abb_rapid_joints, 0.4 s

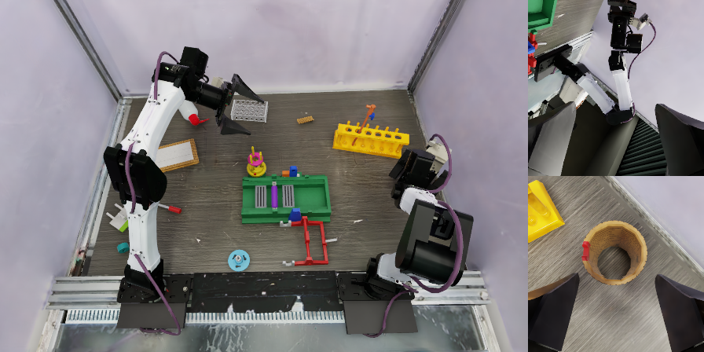R joints -22 79 30 15 19 11, 309 -476 72, 60 -58 -55, -68 -73 3, 84. L joints -17 124 130 -70 59 -60, 382 19 304, -4 -89 -46, 49 -42 76, 87. Camera -171 -29 950, 50 2 -87, -1 -100 -3
T_ROB_R: MoveAbsJ [-21.9,79.4,29.6,14.7,18.7,11.3], vmax, fine, tool0;
T_ROB_R: g_MoveTo 83.6;
T_ROB_L: MoveAbsJ [-16.9,124.2,130.0,-70.0,59.1,-60.1], vmax, fine, tool0;
T_ROB_L: g_MoveTo 86.9;

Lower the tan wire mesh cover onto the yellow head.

T_ROB_R: MoveAbsJ [-22.4,83.4,31.6,19.9,19.3,11.5], vmax, fine, tool0;
T_ROB_R: g_MoveTo 84.4;
T_ROB_L: g_MoveTo 87.6;
